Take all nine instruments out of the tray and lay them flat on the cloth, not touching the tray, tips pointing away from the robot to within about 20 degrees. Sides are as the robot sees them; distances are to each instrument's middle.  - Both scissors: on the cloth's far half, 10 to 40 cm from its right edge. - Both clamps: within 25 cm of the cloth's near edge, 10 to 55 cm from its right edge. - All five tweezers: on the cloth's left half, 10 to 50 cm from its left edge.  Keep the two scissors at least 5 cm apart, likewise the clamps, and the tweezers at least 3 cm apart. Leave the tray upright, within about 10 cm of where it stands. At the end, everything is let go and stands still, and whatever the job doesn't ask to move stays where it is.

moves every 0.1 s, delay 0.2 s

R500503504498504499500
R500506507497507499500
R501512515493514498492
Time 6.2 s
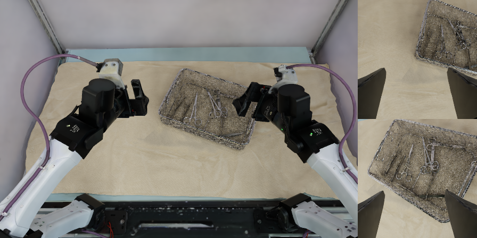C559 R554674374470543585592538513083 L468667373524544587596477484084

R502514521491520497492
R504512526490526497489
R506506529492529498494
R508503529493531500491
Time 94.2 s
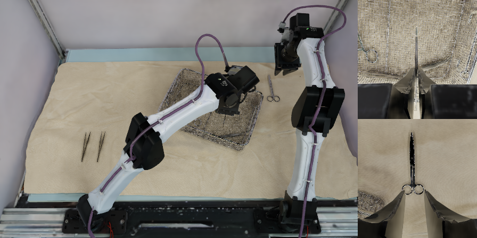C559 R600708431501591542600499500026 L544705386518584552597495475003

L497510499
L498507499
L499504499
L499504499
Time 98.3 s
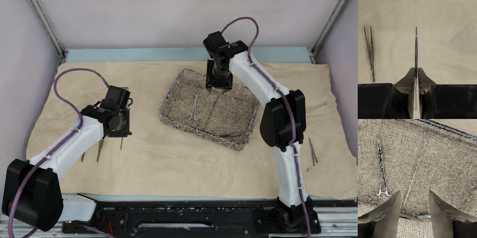C559 R534707409500592538600504491041 L450714368496587549600503502003

R469511489497506497500 L487535501501503497498
R473509490497506497500 L495533504502504496498
R477508491497505497500 L501529507503504496498
R482507492498505497500 L504524509503503496498
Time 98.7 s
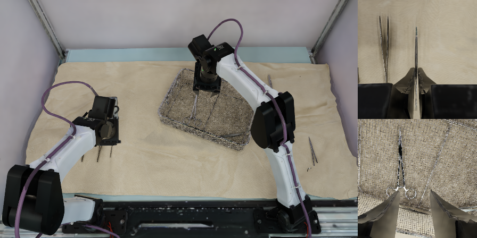C559 R523708405500593537599505489041 L442724364495588547600503503003

R488508495498505496500 L506519509503503496498
R492508495498505496500 L506515508502502497498
R497508498498504496500 L506510506501502497524
R501508499498503495500 L505507505500501497524
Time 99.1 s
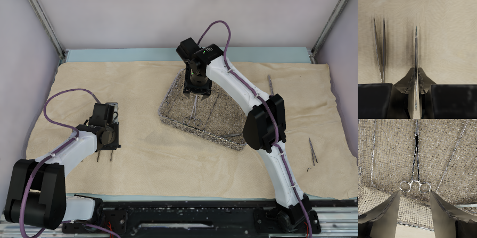C559 R517708403500593536599505487041 L442730365497587549600503502003

R503508500499503495500 L505506502499501497521
R503508501499502496500 L505506501499501497500
R503508500499502496500 L504506500498501497500
R503509500499502496500 L504507499498501497500
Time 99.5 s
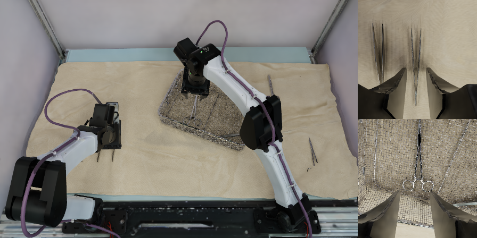C559 R516708403501594535599505486041 L442730367497586551600502502025

R503508500499502496500 L504506498498501498500
R501505500 L503494503501501498500
L503483508504501498500
R500498501 L502468508503500499500
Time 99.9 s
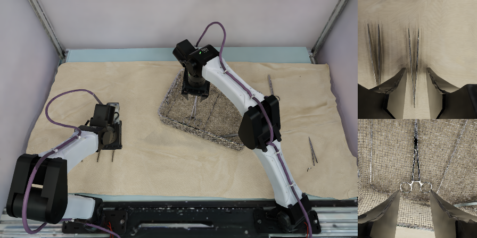C559 R517711403504594534599501484041 L443731367499587549600501501025

R500497501 L501455508503500499500
L501450509504500499500
L501451506504500499500
L500461499
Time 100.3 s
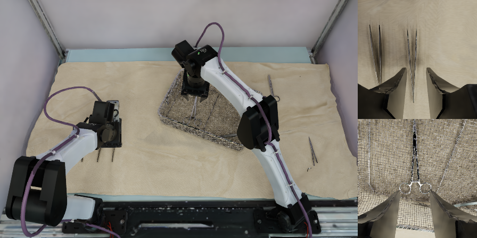C559 R517710403505594534599500484041 L443724369500586551600500501025

L499467496
L499469498
L500471499
L500473500
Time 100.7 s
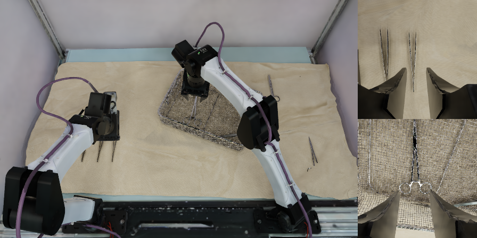C559 R517710403505594534599501484041 L443717369500586551600499501025

L500476501
L500477499501500500500
L500478497
L499477496500500500500
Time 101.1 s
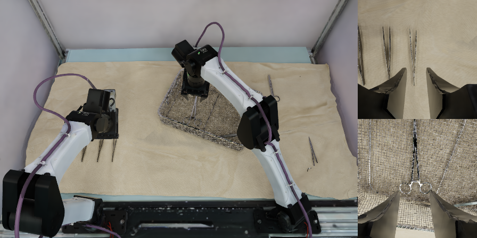C559 R517710403505594534599501484041 L443714368500587549600500501025

L499479496
L500480499
L500483500
L500483501
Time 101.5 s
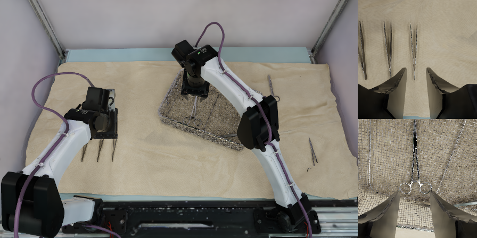C559 R517710403505594534599501484041 L443712366500588547600500501025

L501483503503500500500
L501482504503500500500
L501484504504500500500
L500491502
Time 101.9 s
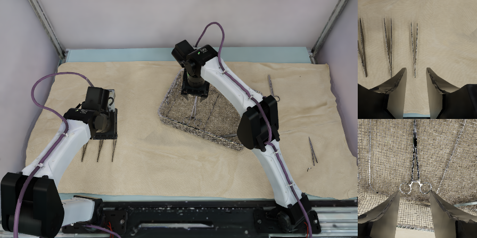C559 R517710403505594534599501484041 L443710366500588547600500501025

L499498499
L499502499
L500503499
L500503500
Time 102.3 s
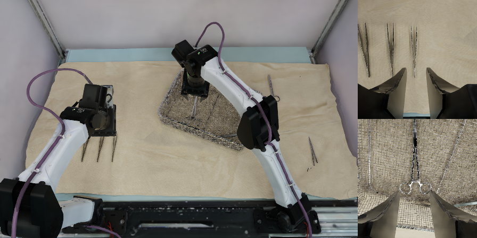C559 R517710403505594534599501484041 L443707367500587550600500501025

L500503500
L500502500
L500502500
L500502500
L500502500
L500502500
R500507499 L500502500
R500514499499499499500 L500502500
R499529498498499499500 L499502500
R500535498
R499537499499500499500
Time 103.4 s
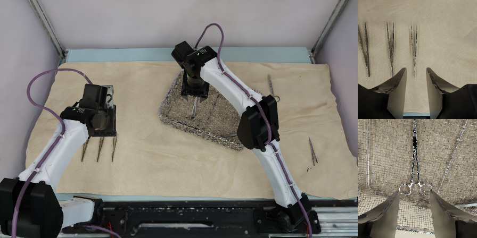C559 R517713403506594533599500484041 L443708367500587549600500501025

R498527501
R495517504502500502500
R496516503502500502500
R498516501
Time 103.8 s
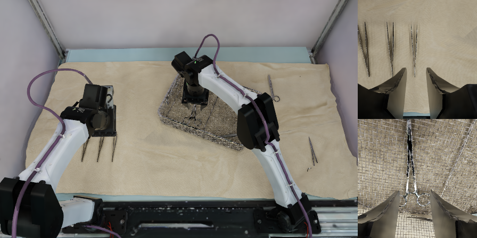C559 R518723402508595531599497484041 L443708367500587549600500501025

R499517499
R499515499
R499512498
R500512497
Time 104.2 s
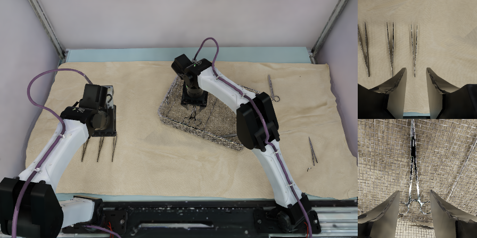C559 R517727403507595532599498484041 L443708367500587549600500501025

R500511497
R500512497
R500511497
R501512496
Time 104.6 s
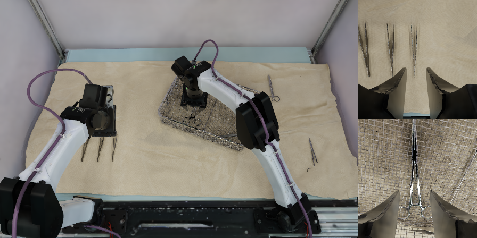C559 R517728403507594532599499484041 L443708367500587550600500501025

R501512496
R501511495
R501508496
R501508496
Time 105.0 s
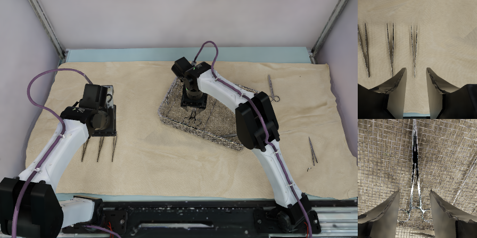C559 R517730403506594533599499484041 L443708367500587550600500501025

R502508495
R502508495
R501507495
R501505496
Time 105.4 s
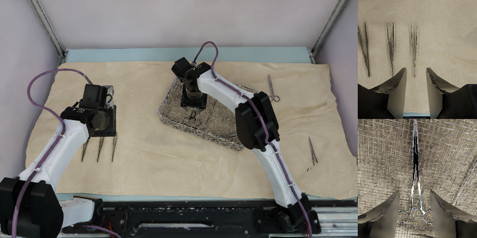C559 R517730403506594533599499484041 L443708367500587549600500501025

R501505496
R501505496
R501505496
R501505496
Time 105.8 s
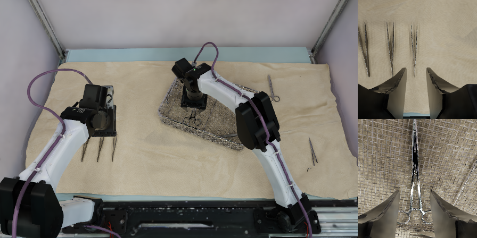C559 R517730403506594533599500484041 L443708367500587549600500501025

R501505496
R501505496
R501505496
R501505496
R501505496
R501505496498500499460
R501505496498500499460
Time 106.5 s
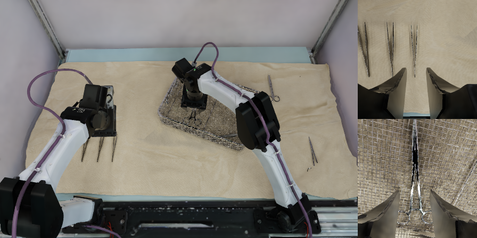C559 R517730403506594533599500484041 L443708367500587549600500501025

R501505496498500499470
R501505497498500499486
R501505497498500499486
R501505497498500499486
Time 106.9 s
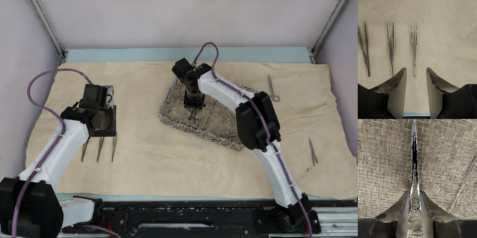C559 R517730403506594533599500484015 L443708367500587549600500501025

R499499500500500500490
R497492502501500501490
R496479503502500502490
R496466504503500503490
R495446505504500503490
R495426509506500504490
R497425509506500504490
R504436501504500501490
R509462495
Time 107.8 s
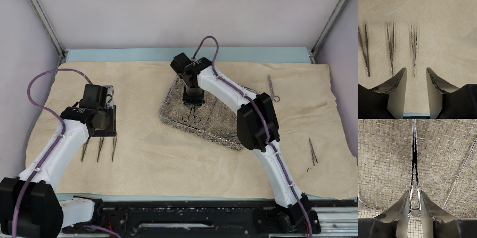C559 R515717404503594535599502484015 L443708367500587549600500501025

R510479495
R506486500
R502484505503500501490
R500479508505500503490
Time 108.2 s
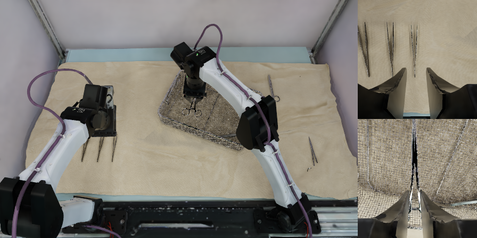C559 R517713400506595530599498484015 L443708367500587549600500501025

R498477510506500503490
R498479510507500503490
R499485507505500502490
R502495503
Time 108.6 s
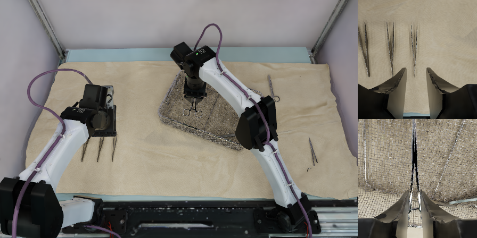C559 R516709401505594533599501485015 L443708367500587549600500501025

R502496503
R502496502
R501496502
R501496502
R501496502
R501496502
R501496502
R501496501
R501496501
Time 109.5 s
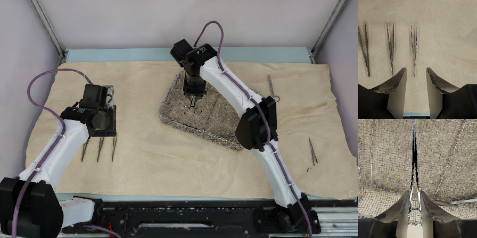C559 R516709402505594534599501484015 L443708367500587549600500501025

R501497500
R500497500
R500498500
hold
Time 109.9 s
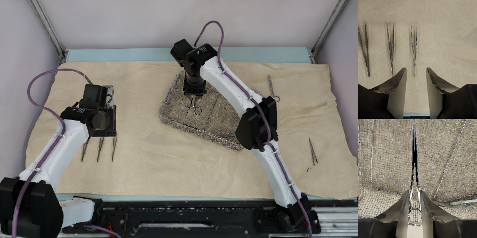C559 R516708402505594534599501485015 L443708367500587549600500501025

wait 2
R504499498 L507499501500502500500
R507498495 L515499501500505500500
R518497488 L529497503500511499500
R526494484500499501490 L541495505501516499500
R530493484501498501490 L546493507502517498500
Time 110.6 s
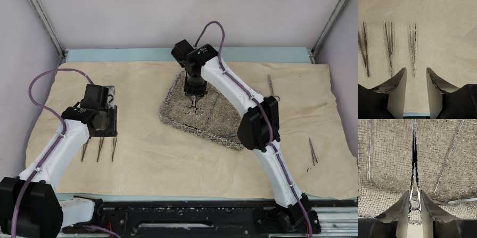C559 R518708400506594533599499485015 L446708366502587549600500497025

R533491486502498502490 L548488511503518498500
R532495486502497503490 L550483515505518497500
R534501482500497502490 L552482516506519496500
R534503480499496502490 L554483515505520495500
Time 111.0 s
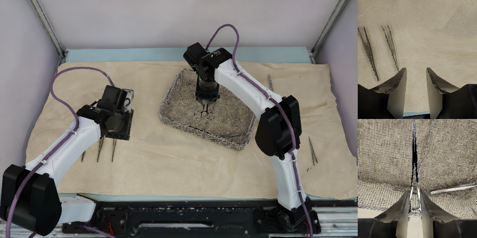C559 R530704393506594534599499486015 L458710366509589545598501480025

R532503480499496503490 L554485513505520495500
R532504479499496503490 L555485513504520495500
R532505478499496503490 L557485513504521495500
R532506477498495503490 L557485512504521495500
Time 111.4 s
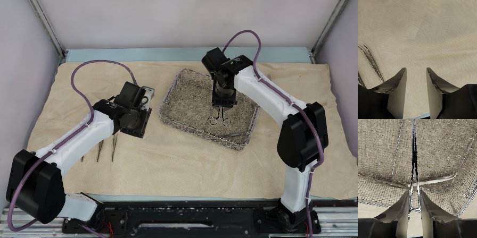C559 R542703385506594535599498488015 L472709368518588544592500462025

R532508477498495503490 L558485512504522494500
R532509477497495503490 L557486511504522494500
R531511476497495503490 L558486510504522494500
R531512476497495503490 L559487510504522494500
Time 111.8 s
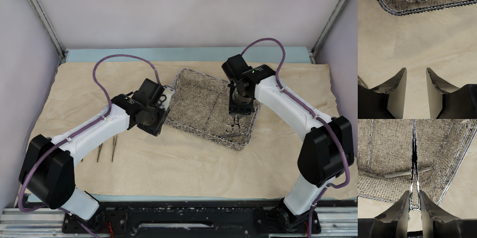C559 R555703377505593535599498490015 L486709370527588540583499445025

R531512475497494502490 L559487509503522494500
R531512476497494502490 L559487508503523494500
R531512476497494502490 L559488508502523494500
R531514476497494503490 L558489506502523494500
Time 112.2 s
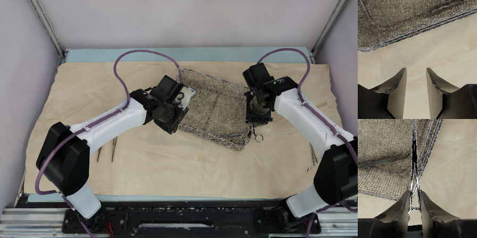C559 R567703369505593535600498492015 L501709373536587534571498430025

R531518475496494503490 L558490504501523494500
R530521476496494503490 L556491501500523495500
R527527478496493503490 L556492500500523495500
R524533480496493503490 L555493499500524495500
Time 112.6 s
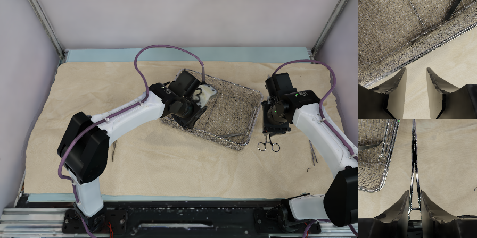C559 R579705361505593535600498493015 L516708376544585528557498418025

R518540484497493503490 L554494497499524496500
R514544488497493503490 L553495496498524496500
R506547495499494504490 L554495495498524496505
R501547501500495504490 L553496494498525496505
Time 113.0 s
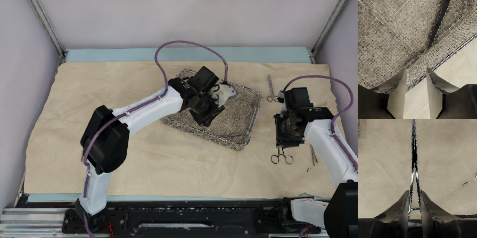C559 R588715354505594533600496496015 L531709378551584519540497408025

R497543505501496505490 L548497492497523497500
R495536508501497505490 L540497490497521498500
R495531508500498505490 L531497488496518498500
R494525506499498504490 L520496486496514499500
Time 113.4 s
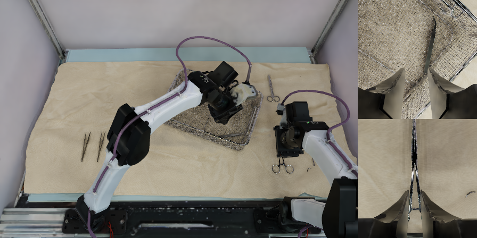C559 R590726352504594533600496499015 L546710381555583510521497402030

R494521503499498504490 L513495486496511499500
R494516501498499505516 L507494486497508499500
R494514499497499505516 L505493487497506498500
R494513498496499505515 L506493488497505498500
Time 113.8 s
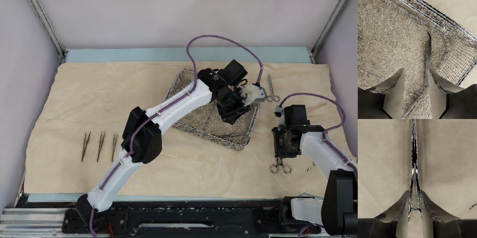C559 R590729354504593536600496499015 L550711380555583504513496401030

R494513496496499505500 L507493489498504497500
R494513496495499504500 L507493490498504497500
R494513495495499504500 L507493491498503497500
R495512495495499504500 L505494494499502498500
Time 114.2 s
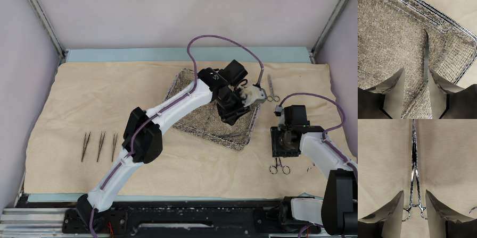C559 R590729355504593536600496499029 L550711379555583502511495401030

R496499500499499503500 L503494498
R498486507503500502500 L501496501
R501470512504500501500
R505456515505500500500 L499502501
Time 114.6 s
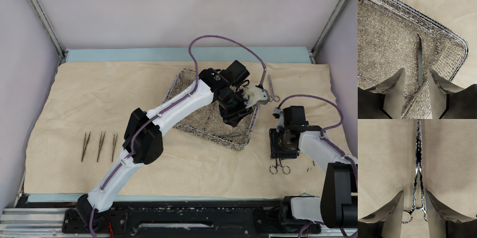C559 R589732354500594533600500500029 L552709377557582500509494401030

R506456516505500499500 L499502501
R510456519506500499500 L499502501
R513462517503499499500 L499502501
R519462521502499500500 L499502501
